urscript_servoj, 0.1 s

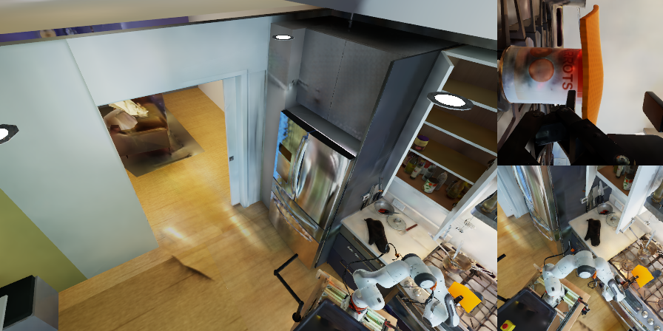R joints -37 37 -22 -123 150 102 -69, 474 -543 163, 91 -41 0, 1 1 100, 70. Camera -1034 161 2027, 58 49 -65, 65 -76 0
servoj([-0.6522, 0.6454, -0.3823, -2.1499, 2.6119, 1.7772, -1.2023])
rq_move(52)

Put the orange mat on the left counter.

servoj([-0.6637, 0.6878, -0.3760, -2.1062, 2.6143, 1.7731, -1.1828])
